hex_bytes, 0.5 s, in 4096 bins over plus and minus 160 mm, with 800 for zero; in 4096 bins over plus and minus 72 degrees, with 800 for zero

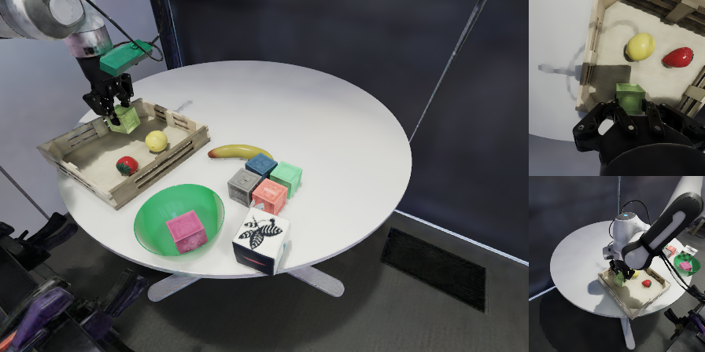R -376 375 604, 1 100 1, -27 2 -96, 49. Camera 446, 1 70 71, 100 -1 0

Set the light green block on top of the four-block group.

D9D90153C7FB7FF8AFE71
